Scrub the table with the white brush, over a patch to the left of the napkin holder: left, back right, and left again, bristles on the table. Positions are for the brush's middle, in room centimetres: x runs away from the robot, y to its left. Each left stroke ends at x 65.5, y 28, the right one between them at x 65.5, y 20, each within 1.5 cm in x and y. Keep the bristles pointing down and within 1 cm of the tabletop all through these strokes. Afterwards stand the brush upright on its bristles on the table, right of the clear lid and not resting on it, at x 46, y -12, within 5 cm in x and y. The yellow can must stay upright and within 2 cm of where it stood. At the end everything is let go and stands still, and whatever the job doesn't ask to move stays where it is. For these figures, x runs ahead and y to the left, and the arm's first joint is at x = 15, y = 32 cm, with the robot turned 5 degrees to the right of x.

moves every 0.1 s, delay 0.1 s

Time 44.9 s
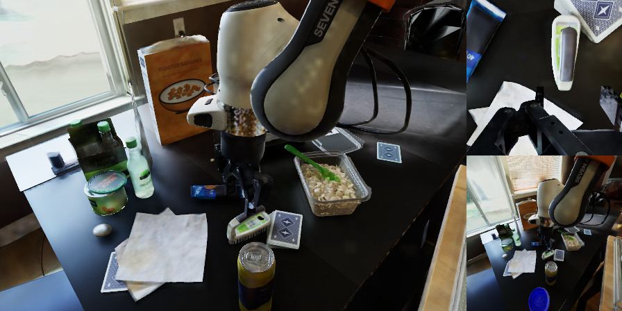C538 R500611353494600496556500417059e574458335

R502528502500504499500
R501525502500504499500
R500522503500504500500
R499517503500504500500
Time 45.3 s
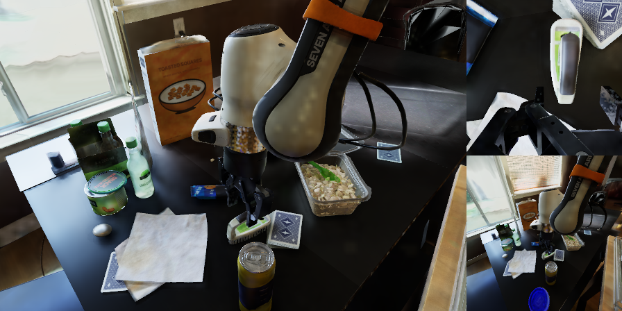C538 R501619353494600496555499416059e569462337

R499515503500504500500
R499512503500504500500
R499511503500503500500
R500510502500503500500
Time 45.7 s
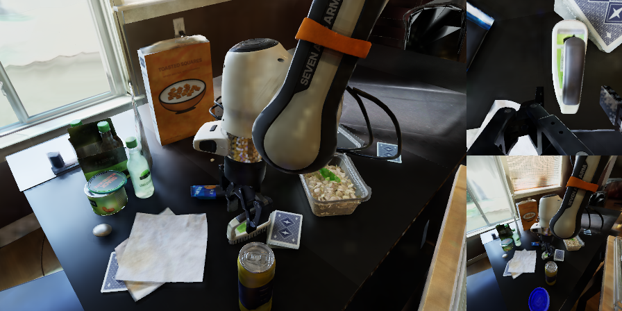C538 R501623353494600496554500416059e566465339

R500508502500503500500
R500508502
R500508502
R500506502500503499460
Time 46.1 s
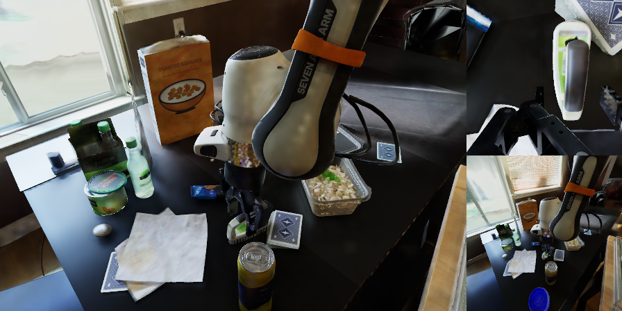C538 R501626354494600496554500416059e564467340

R500504502500503499460
R500502502501503500460
R501500502501502500460
R501500502501502500464
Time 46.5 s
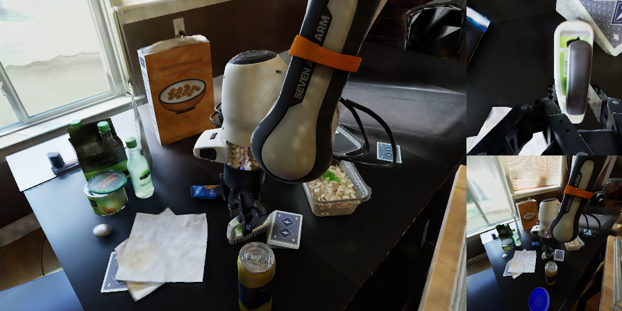C538 R500627354494600495554499416032e563468340

R502500501501502499474
R502500500500502499481
R502500500500501499481
R502500500500500499481
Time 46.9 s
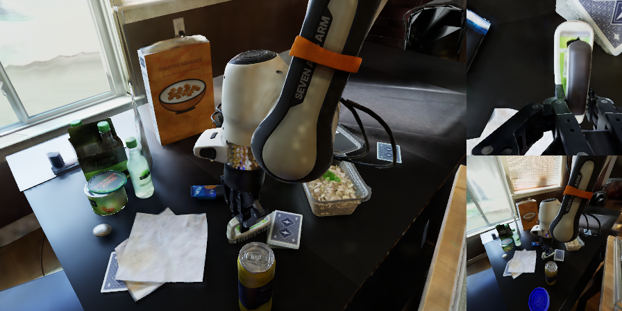C538 R500627354494600496552500415020e563468340

hold
hold
hold
hold
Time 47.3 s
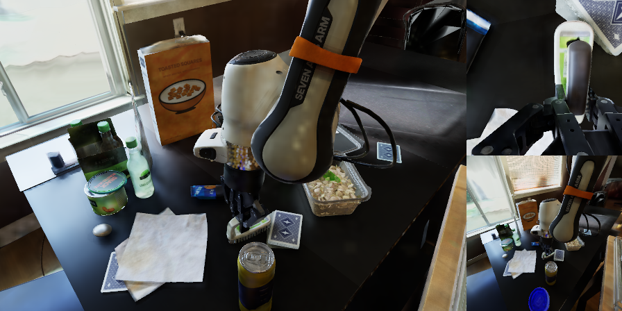C538 R500627354494600496552500415019e563468340

hold
hold
hold
hold
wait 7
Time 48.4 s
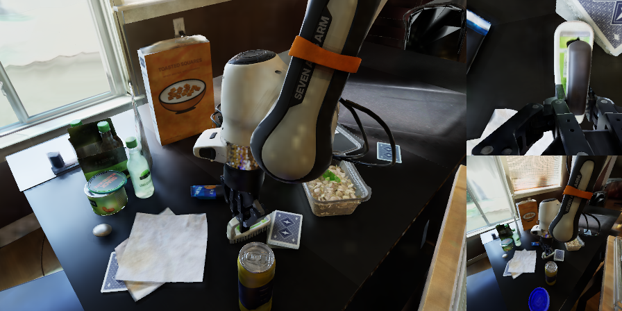C538 R500627354494600496552499414019e563468340

R501487500
R500475501
R499463503500505501490
R497453506501511502490
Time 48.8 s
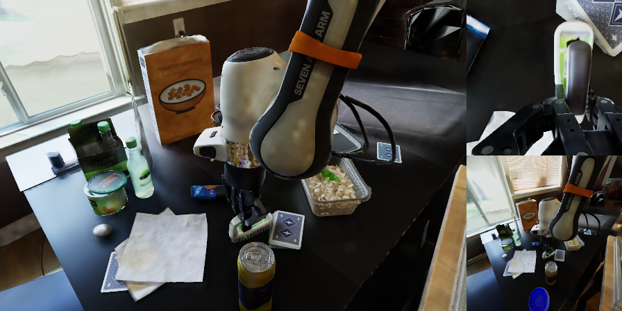C538 R501625354496600495551498414019e565466339

R498450509501518503490
R500450511501523503490
R503455515501526503490
R504460519500528502490
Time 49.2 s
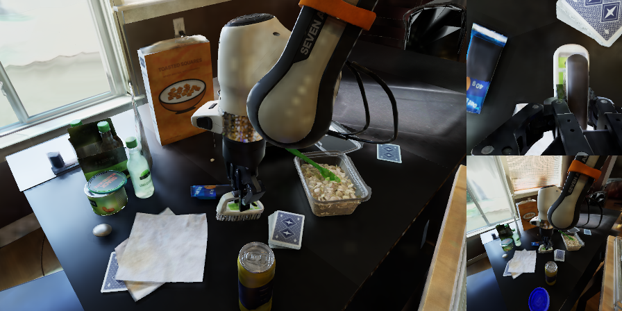C538 R501614359496600497537499407019e572460337

R506470524500529502490
R506479528500529503490
R506487530500529503490
R506493531499529503490
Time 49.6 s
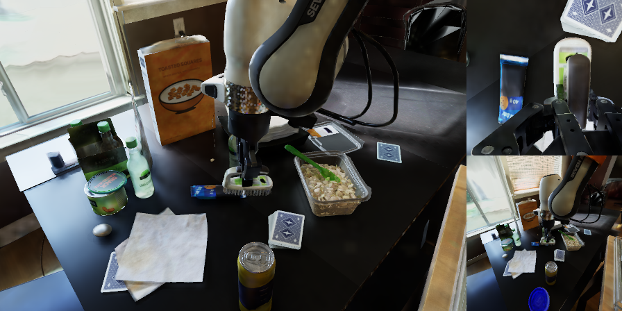C538 R504607368496600500509500400019e577456335

R506495531499529503490
R504497532499529503490
R503499533500528503490
R502501535500528503490
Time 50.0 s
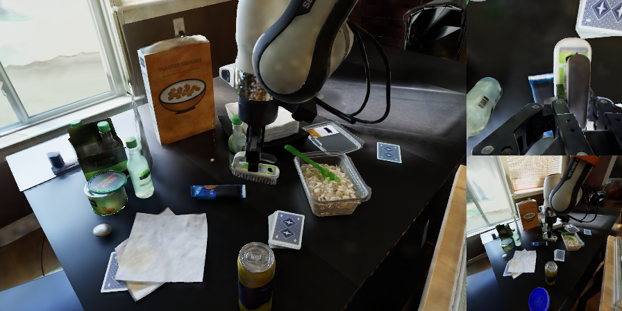C538 R509606379496600501481500402019e578456337

R501504536500529503490
R500506537500529503490
R500510538500529503490
R499513539501529502490
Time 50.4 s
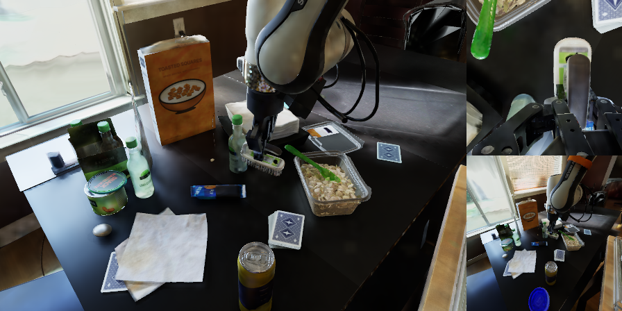C538 R514607389496600503454500411019e578457339

R499518538501528502490
R499522537501526503490
R498527534501518503490
R497529532502511503490
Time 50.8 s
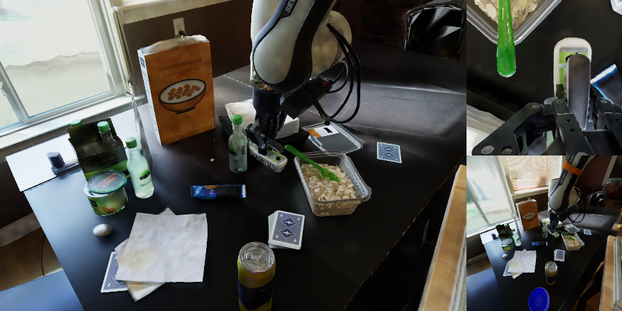C538 R517610397498600503434501425019e575460341

R495528530502506504490
R492524524502503504490
R490521519502501505490
R489518516502500505490
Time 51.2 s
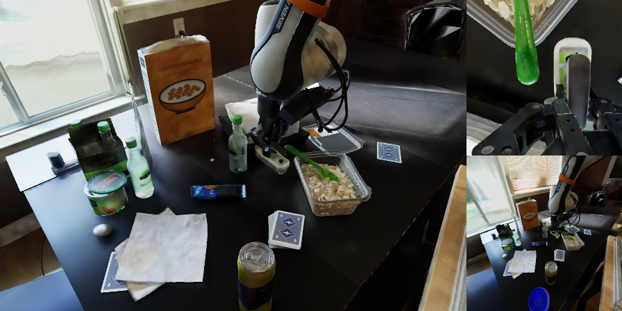C538 R521618404499600503427502432019e570465347

R488515514502500505490
R488513513502499505490
R488512512502499505490
R489511512502499505490
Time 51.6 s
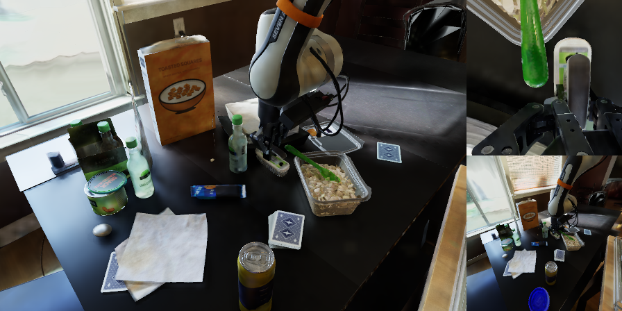C538 R522622407499600503427501432019e568468350

R489511512502499505490
R489510511502500505490
R489508510502500505490
R488505508503500505490
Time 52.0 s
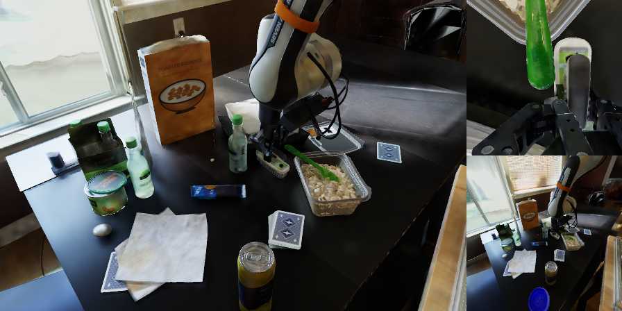C538 R522625408499600502427501432019e567470351

R488503507503499505490
R487502506502499504490
R488502506502499504490
R490502505502499504490
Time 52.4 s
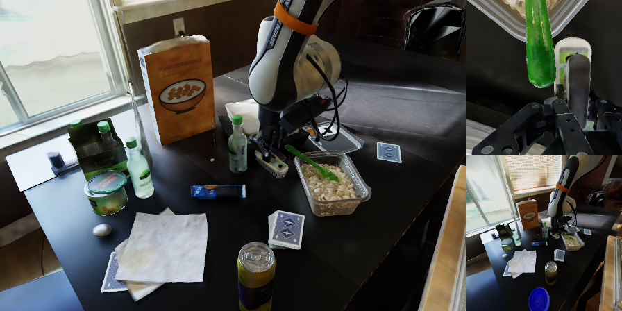C538 R521625409498600503427501432019e566470352

R494502504
R498502503
hold
hold
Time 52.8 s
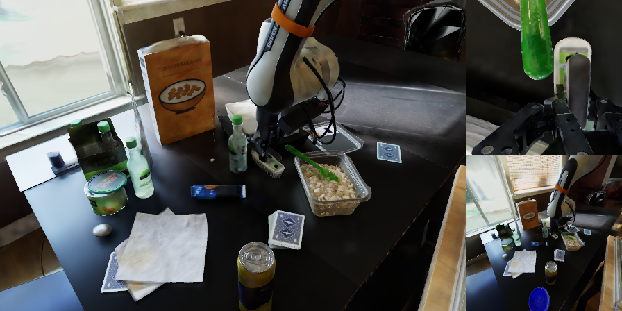C538 R519626410495600505427500431019e566471353

hold
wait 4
R502500497498496497490
R504501494496492495490
R504501494496492495490
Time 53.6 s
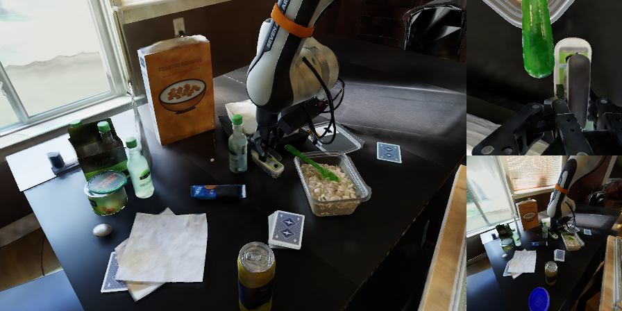C538 R519626410495600505428500430019e566471353

R506501493494490493490
R507502493493488491490
R507502495494490492490
R507501499497493494490
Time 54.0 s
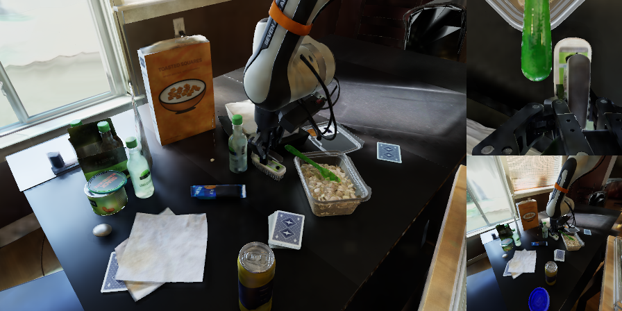C538 R519627407499600499435499424019e566471353

R507501502498496496490
R508501502499498496490
R507500502499498496490
R507500502499499496490
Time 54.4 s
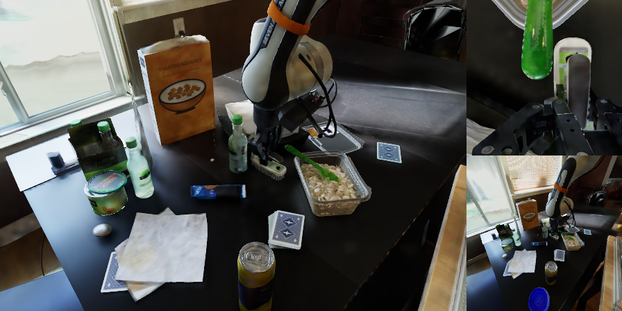C538 R520627407500600498438499422019e566472354

R505500502499499497490
R503500501
hold
hold
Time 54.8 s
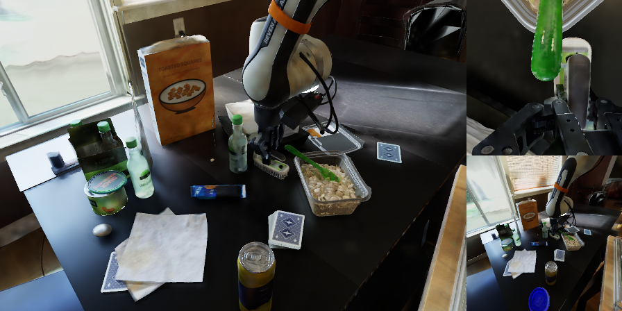C538 R521627408503600497440500420019e566472354

hold
hold
R497504495
R495507491
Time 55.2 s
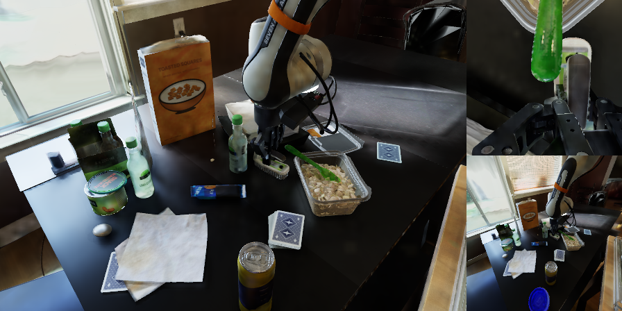C538 R521627408504600497439500421019e566472354

R489507481
R483505472
R479503466
R478502463
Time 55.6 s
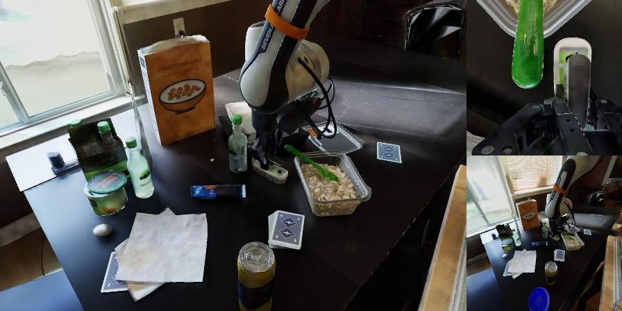C538 R519628403504600496439500421019e564472353

R483502467
R489501473
R499501489
R506501501
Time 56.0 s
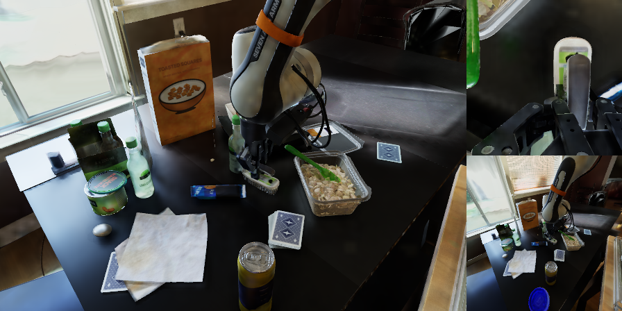C538 R513629395504600496439500421019e562472349

R515501518
R521501531
R519501529
R520501534
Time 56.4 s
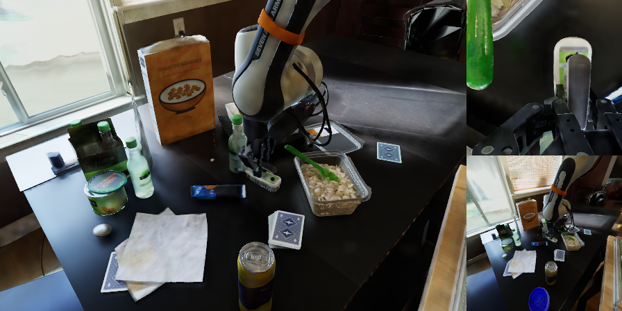C538 R516628399505600496438500422019e563473350

R518501536
R512501527
R509501523
R507501518
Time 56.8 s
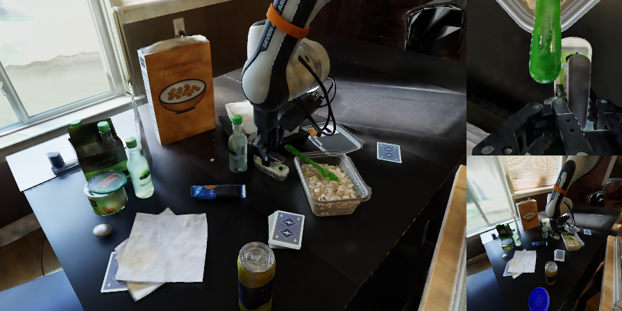C538 R521628409504600497437500422019e565473355

R501501506
R497502495
R489502479
R484502469
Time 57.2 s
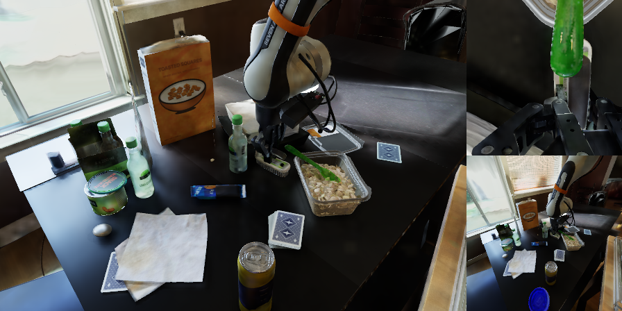C538 R522628411504600497437500422019e566473356

R484501467
R486501466
R490501468
R493501471
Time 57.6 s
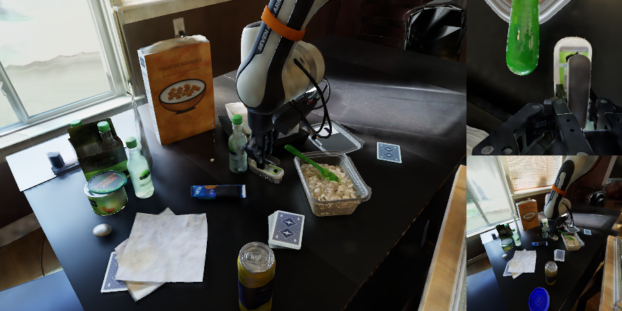C538 R517629405504600497439500421019e564473353

R496501472
R497501474
R499501477
R500501479
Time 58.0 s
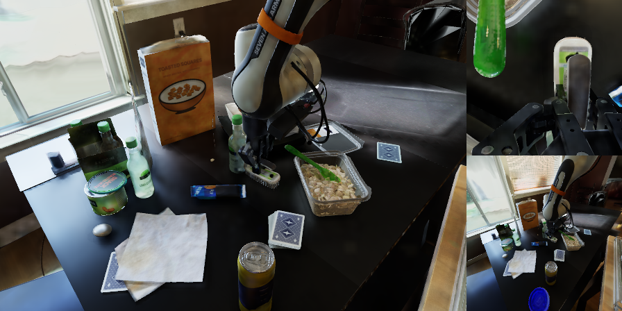C538 R514629400504600497439500421019e563473351

R500501479
R500501479
R500501478
R501501479
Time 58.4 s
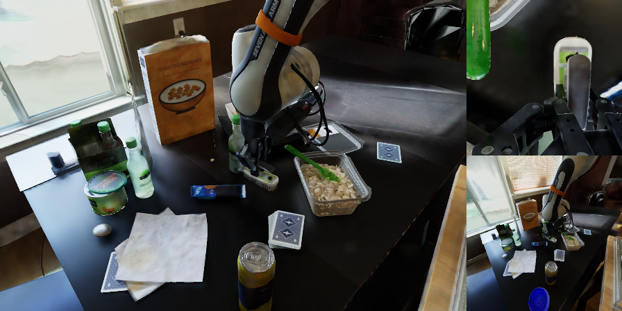C538 R513629398504600497439500421019e562473350

R502501482
R503501485
R504501486
R504501487
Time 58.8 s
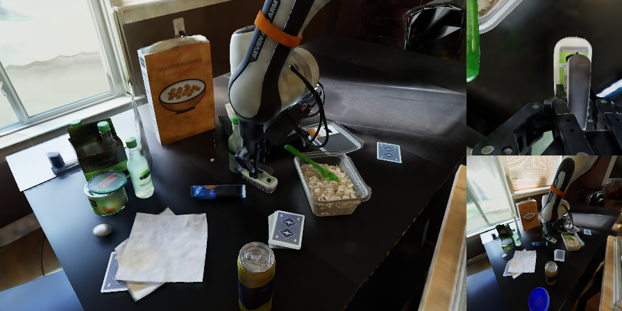C538 R512629397504600497439500421019e562473349

R504501487
R504501488
R503501490
R503501493
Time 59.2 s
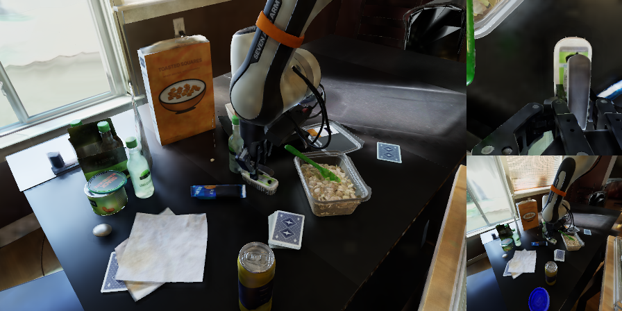C538 R512629395504600497439500421019e562472349

R502501495
R502501496
R502501497
R504490496
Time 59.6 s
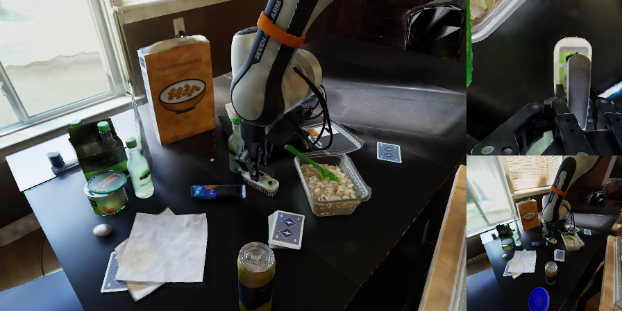C538 R512629394504600497439500421019e562472348

R506479496
R509459496
R510441499
R519427505
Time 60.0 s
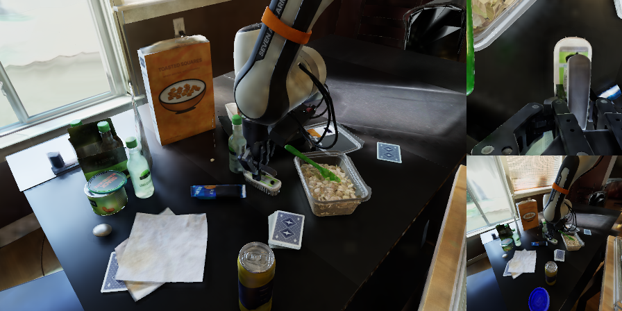C538 R514625393504600497439500421019e565469347

R529420508
R538431514
R542445517
R544459519
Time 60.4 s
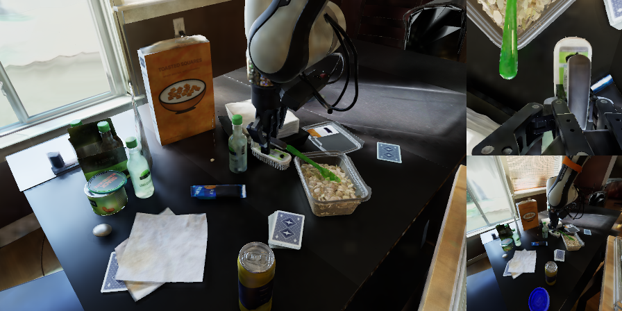C538 R520607396503600498438500421019e577458342

R532474514
R532483518
R534488523
R539490529
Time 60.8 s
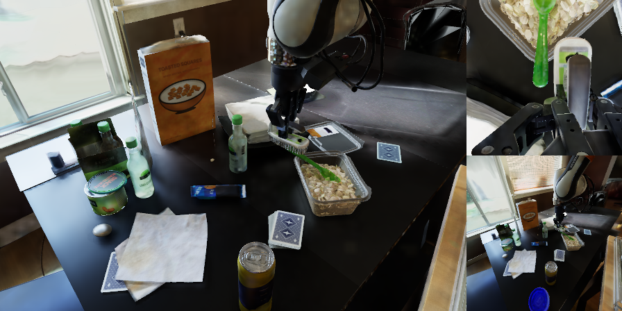C538 R530601400503600498437500422019e586454340

R531490525
R532490527
R532491527
R536492531
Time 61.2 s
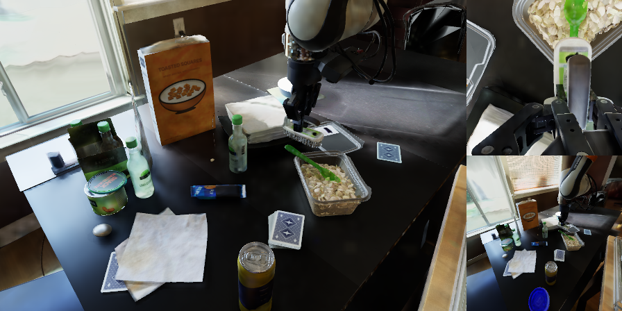C538 R540601406504600497437500422019e589453342

R529492526
R530493527
R531495529
R535496532
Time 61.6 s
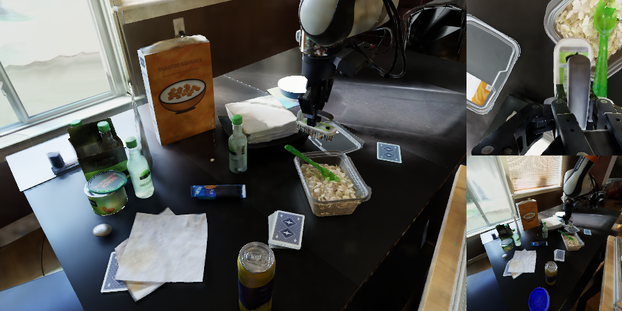C538 R549601412505600497437500422019e591453344

R528496527
R529498529
R529500531
R533502535
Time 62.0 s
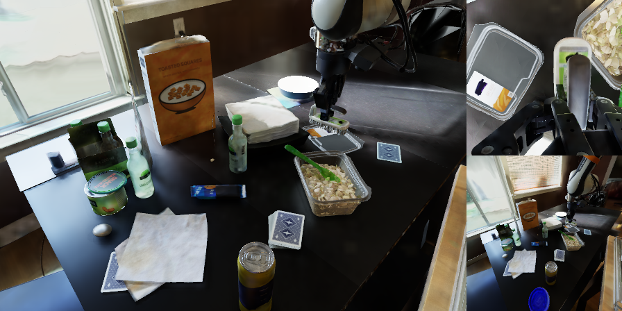C538 R559601418505600496438500422019e593453346

R526502531
R526503535
R527504538
R531506543
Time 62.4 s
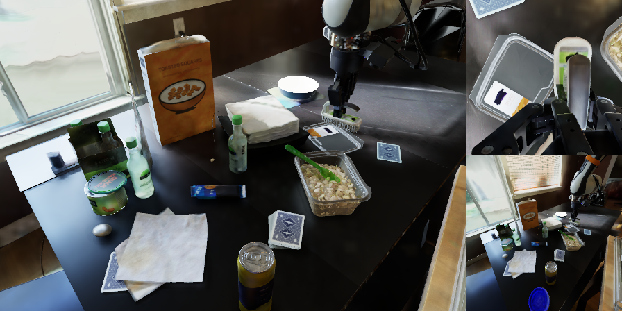C538 R569602423505600495438499422019e594454349

R524505537
R526506539
R527507540
R531508544
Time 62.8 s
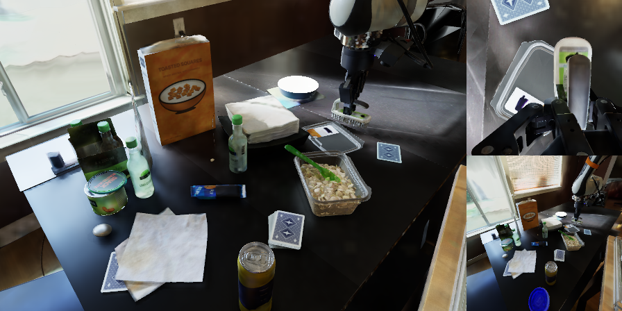C538 R577604430504600495438499422019e594456353

R525506538
R526508538
R527510539
R531512542
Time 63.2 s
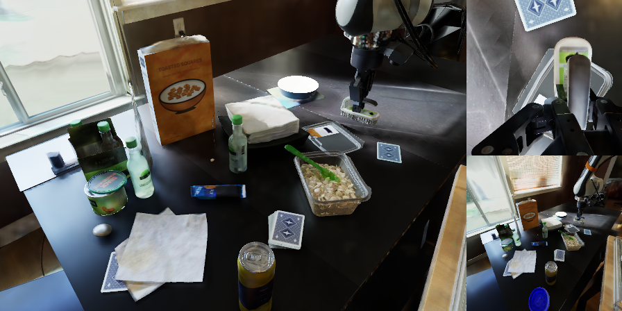C538 R586607437505600495438499422019e594458358

R524510537
R524516536
R523521536502498502490
R526526537502498502490
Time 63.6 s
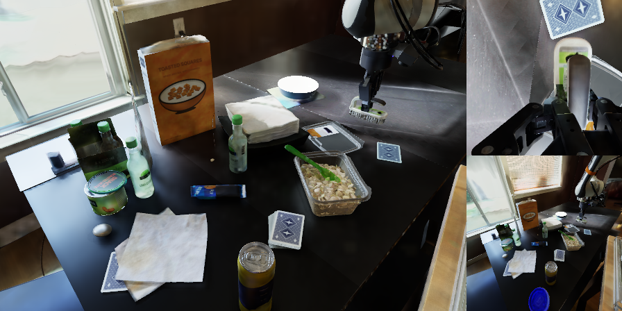C538 R595610443505600495438499422019e595462364

R520521533
R518523530
R512523526502499501490
R510523524503498502490
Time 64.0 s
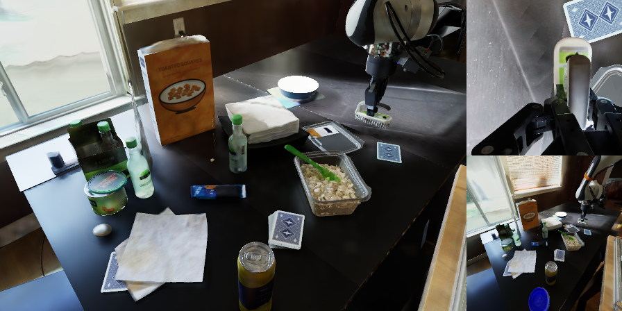C538 R602617447505600495438499422019e595467371

R509522523503498502490
R507517521503498502490
R506514520502499502490
R504511519502499502490
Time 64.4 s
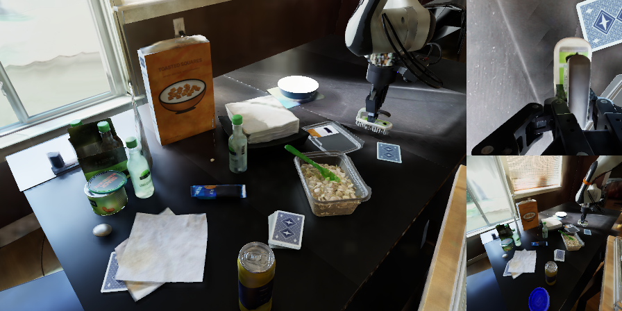C538 R604623449505600495438499422019e595471375

R503510519503498502490
R503509518503498502490
R504509517503498502490
R504510516503499502490
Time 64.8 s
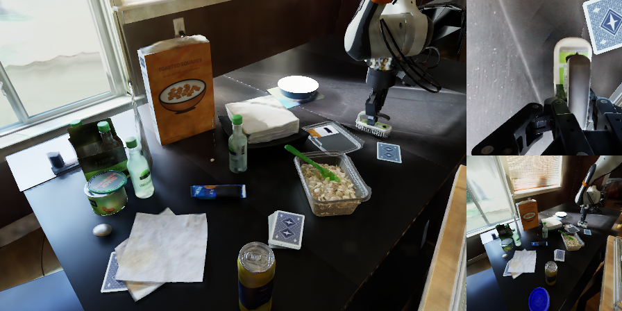C538 R605626450505600495438499422019e595473377

R503508516503499502490
R503506516502499502490
R502503516502498502490
R501501517503498502490
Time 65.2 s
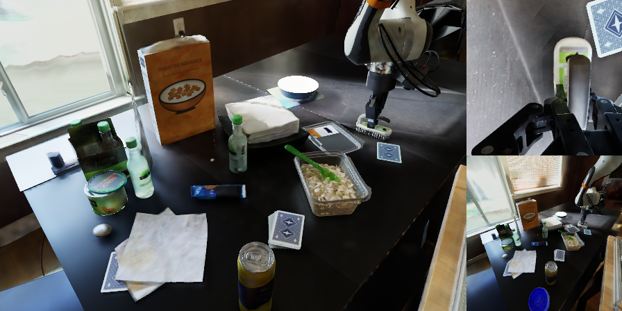C538 R606629450505600495438499422019e595475379

R501501516502499502490
R501501515502499502490
R502500513
R502500509
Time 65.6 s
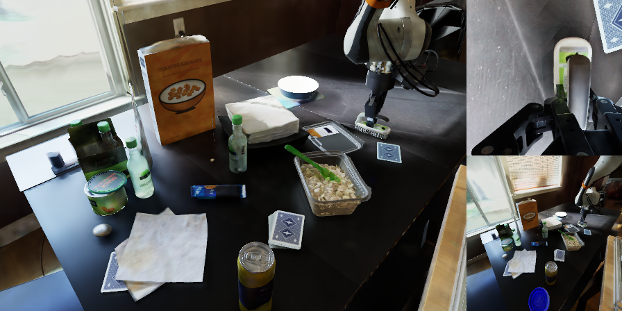C538 R606629452504600496438499422019e595476379

R500500504
hold
R498500499
R499500498
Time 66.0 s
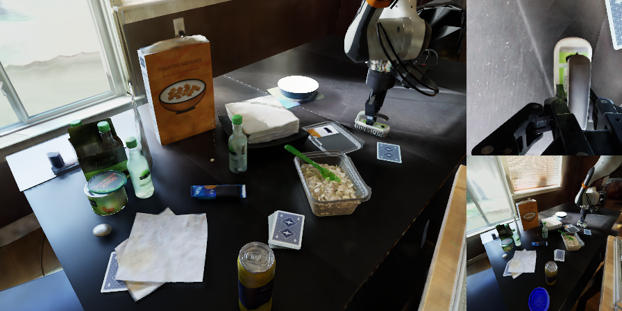C538 R607629454503600497438500421019e596476380

R499500498
R499500498
R499500498
R499500498
R499500498
R500500498
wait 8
R500500498500500500526
R500500498500500500526
R500500498500500500526
